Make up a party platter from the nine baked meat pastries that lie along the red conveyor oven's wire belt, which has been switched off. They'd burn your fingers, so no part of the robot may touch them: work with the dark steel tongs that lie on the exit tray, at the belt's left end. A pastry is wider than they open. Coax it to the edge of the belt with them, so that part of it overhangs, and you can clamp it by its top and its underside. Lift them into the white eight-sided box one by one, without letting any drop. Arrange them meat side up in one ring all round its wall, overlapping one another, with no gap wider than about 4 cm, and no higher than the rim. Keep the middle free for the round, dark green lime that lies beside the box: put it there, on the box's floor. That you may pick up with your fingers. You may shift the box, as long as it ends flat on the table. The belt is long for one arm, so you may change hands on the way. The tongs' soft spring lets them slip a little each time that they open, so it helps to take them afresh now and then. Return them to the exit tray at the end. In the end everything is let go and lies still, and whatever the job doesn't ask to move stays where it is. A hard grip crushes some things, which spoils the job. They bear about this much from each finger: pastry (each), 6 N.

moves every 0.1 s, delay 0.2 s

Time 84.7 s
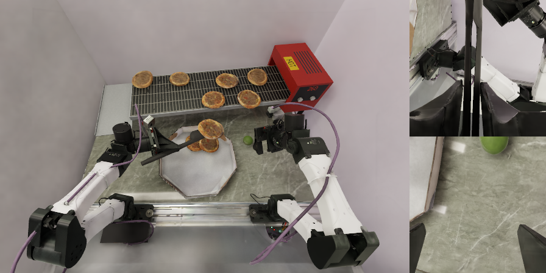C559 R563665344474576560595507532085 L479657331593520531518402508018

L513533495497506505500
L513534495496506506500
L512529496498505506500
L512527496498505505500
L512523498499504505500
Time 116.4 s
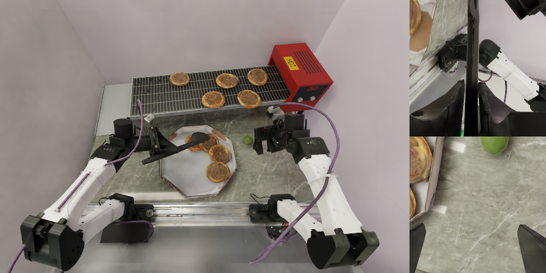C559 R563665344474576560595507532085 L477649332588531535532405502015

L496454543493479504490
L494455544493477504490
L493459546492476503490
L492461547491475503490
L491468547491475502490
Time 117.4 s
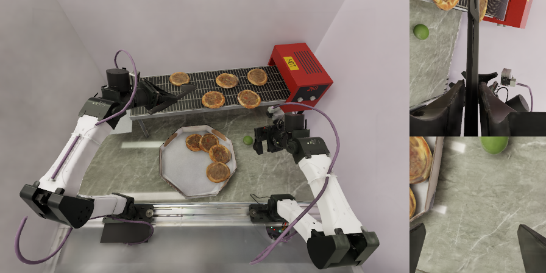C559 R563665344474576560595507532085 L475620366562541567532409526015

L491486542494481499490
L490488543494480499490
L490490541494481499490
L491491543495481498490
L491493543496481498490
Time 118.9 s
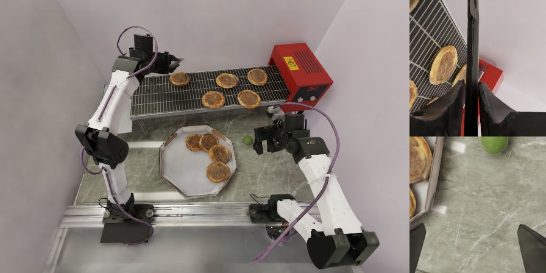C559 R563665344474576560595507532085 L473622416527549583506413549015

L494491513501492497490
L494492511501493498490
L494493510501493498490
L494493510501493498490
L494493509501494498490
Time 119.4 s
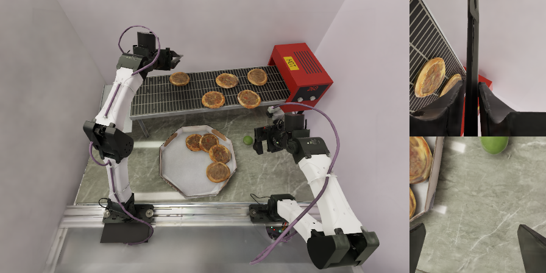C559 R563665344474576560595507532085 L473622422524548584502413549015

L494492508501494498490
L494492505501495499490
L493491502501495499490
L493491501501495499490
L493490500501496499490
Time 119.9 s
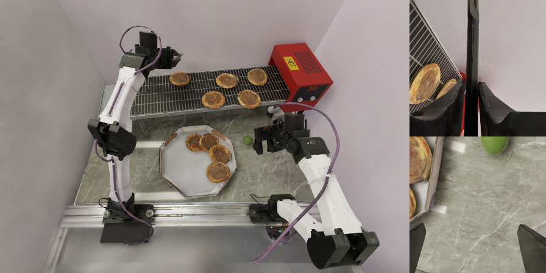C559 R563665344474576560595507532085 L473623424523548585500413549015

L494490500502496499490
L494491500502496500490
L495494500501497500490
L497494499
L499494498
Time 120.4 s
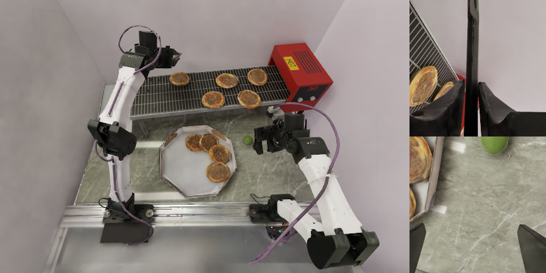C559 R563665344474576560595507532085 L472622425520547586498413549015

L500496499
L500497499
L500498499
L500498499
hold
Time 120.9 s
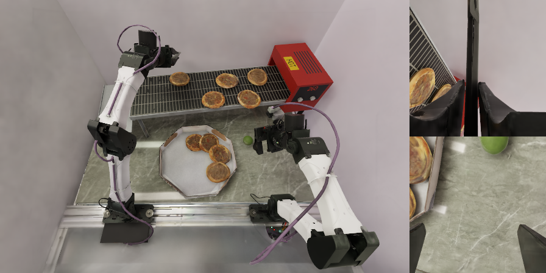C559 R563665344474576560595507532085 L471620424520547586497412548015

hold
L500510501498501500490
L500519503495501500490
L500530505492501500490
L501540506490501500490
L503550508487501500490
L502558510485501500490
L501557509485501500490
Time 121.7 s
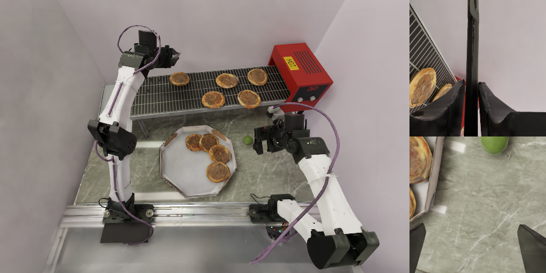C559 R563665344474576560595507532085 L471623425520549585497414550015

L500552506486500500490
L497541503489500500490
L496536501490500500490
L496531496490500501490
L495527492489500501490
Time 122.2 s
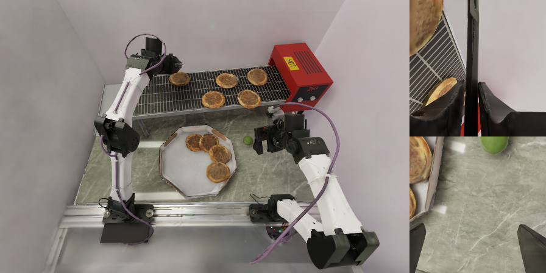C559 R563665344474576560595507532085 L473636426520558579498420560015

L496523486488500501490
L496519481488500501490
L497512476488500500490
L498505472489500499490
L499502464487500500490
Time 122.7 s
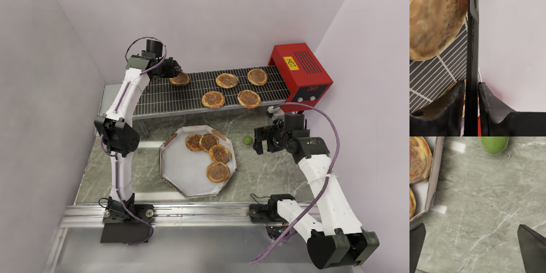C559 R563665344474576560595507532085 L472639424519564574498425566015

L498500458486500500490
L498500457486500500490
L500503454484501501490
L502508453483502501490
L504512452482502501490
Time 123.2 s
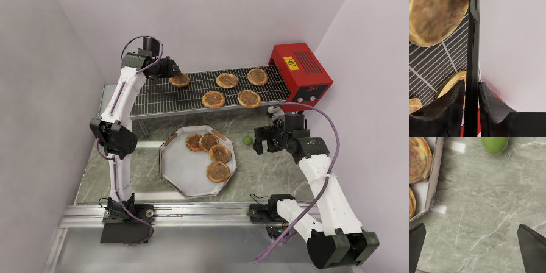C559 R563665344474576560595507532085 L470634417518566573495427568015

L504513451482502501490
L504513450481503501490
L503515451481503502490
L503517452481502502490
L502519452481502502490
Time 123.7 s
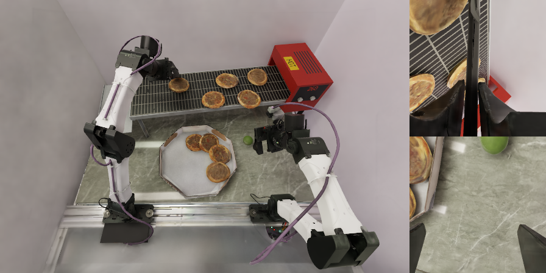C559 R563665344474576560595507532085 L471631406519572567494433574015

L502519449481502502490
L501520446482502502490
L501521446482502502490
L501521447483502502490
L502521448484502502490
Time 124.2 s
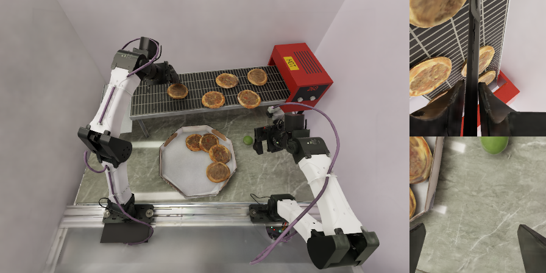C559 R563665344474576560595507532085 L472630397519576562494438578015

L503520450485502502490
L503519449487502502490
L504515454489502501490
L503513459491501501490
L502512467491501501490
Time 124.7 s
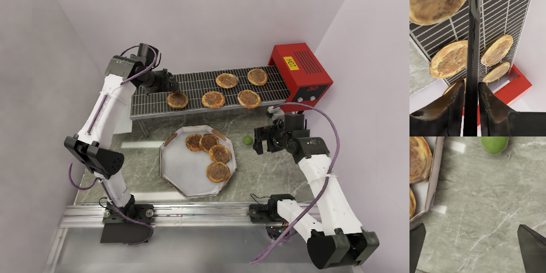C559 R563665344474576560595507532085 L473629384520578559495441581015

L502513474492501501490
L500513479493500501490
L500514481493500501490
L500514483493501502490
L501515485493501502490
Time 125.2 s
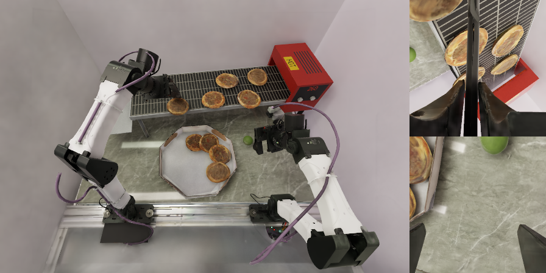C559 R563665344474576560595507532085 L474628377521579558494442581014

L501509488494501501490
L501503489496501500490
L501495494500501500490
L501488498504501500490
L501475498510501500490
L501465497515501501490
L498453487520503499490
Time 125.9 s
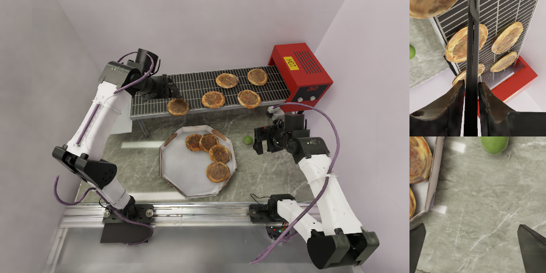C559 R563665344474576560595507532085 L474626377521578559494440580014

L495443479524506496490
L489444470525509492490
L487454466523512490490
L492470467521516490490
L496479473520518490490
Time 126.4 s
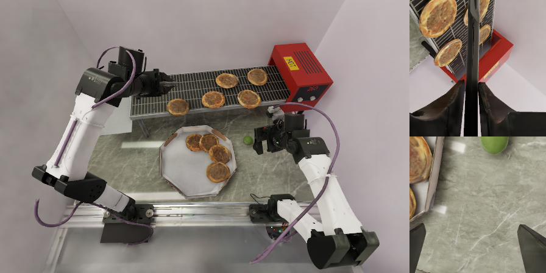C559 R563665344474576560595507532085 L471607366530558576493422562014

L502491476520521491490
L506497476521523492490
L509507476522524493504
L510514475523526494500
L511522478522525496506
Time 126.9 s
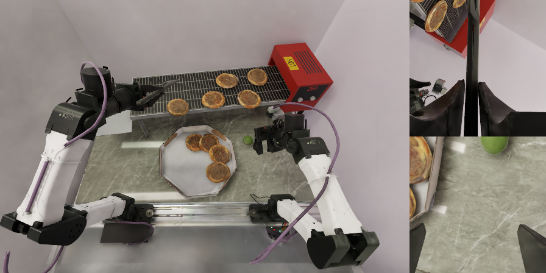C559 R563665344474576560595507532085 L467606352551535578493411545014

L511527480521524497500
L511529483520522498500
L509532483518520500509
L507533483517518501500
L506535483516517502500
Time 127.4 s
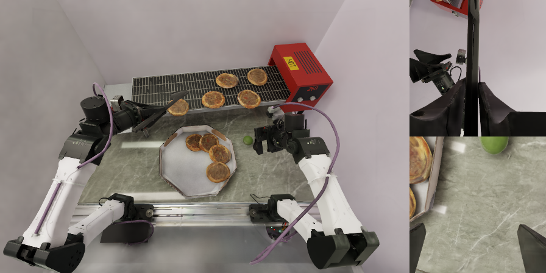C559 R563665344474576560595507532085 L469619345569521570498405531015

L505527487514514502500
L503530488512512504514
L502534487512510505505
L501542485511509506500
L501546489509507505505
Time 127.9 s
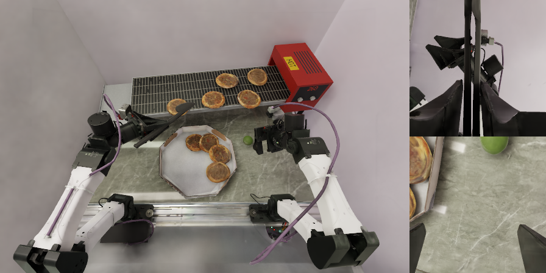C559 R563665344474576560595507532085 L469629340576515563503402520025

L501542494507506503509
L500535499506504502507
L498530502505502501507
L497523503505501501507
L497521503504501501505
